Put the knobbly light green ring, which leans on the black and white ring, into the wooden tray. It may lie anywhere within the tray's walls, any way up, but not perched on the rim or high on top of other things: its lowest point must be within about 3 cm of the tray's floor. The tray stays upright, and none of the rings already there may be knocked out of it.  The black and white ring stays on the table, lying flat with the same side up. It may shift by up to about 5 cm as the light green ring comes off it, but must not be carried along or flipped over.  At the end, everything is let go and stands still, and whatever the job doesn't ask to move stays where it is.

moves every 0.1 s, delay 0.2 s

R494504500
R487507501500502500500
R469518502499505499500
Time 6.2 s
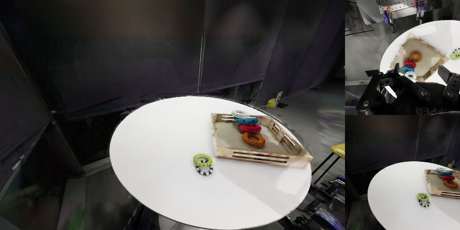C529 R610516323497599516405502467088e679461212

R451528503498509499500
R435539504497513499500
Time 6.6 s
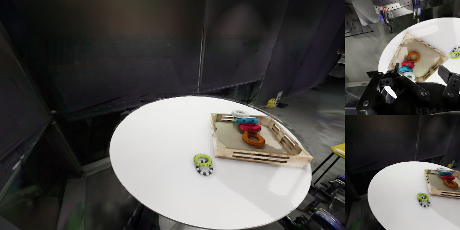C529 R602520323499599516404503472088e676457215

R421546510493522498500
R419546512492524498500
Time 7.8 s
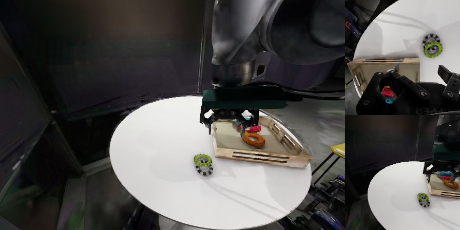C529 R540565325510599500405510530088e634449284

R468525507499503499500
R480511507
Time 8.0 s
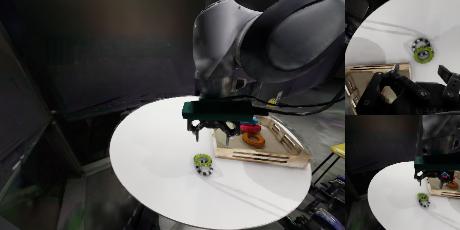C529 R531573326510599496406511533088e628455294

R489501507
R494496507
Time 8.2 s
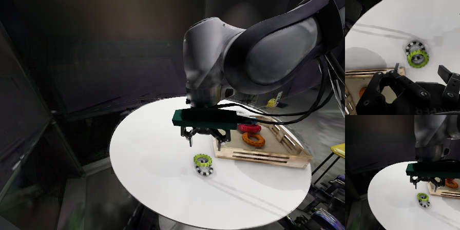C529 R527578326510599494406511533088e624459298

R497495506502501498500
R499496505502501498500
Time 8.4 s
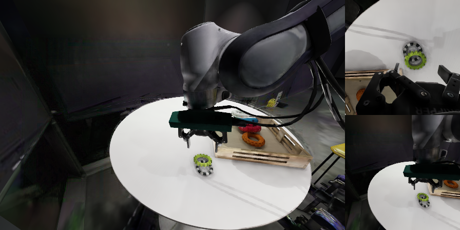C529 R525579326509599494406511534088e623461299

R499496505502501498500
R499497504
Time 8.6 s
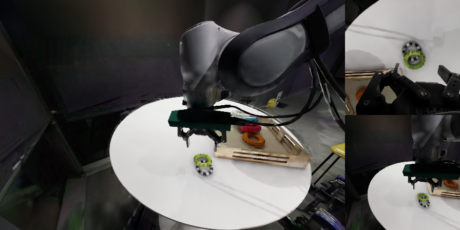C529 R525578326509599494406511534088e623461299

R499498503
hold
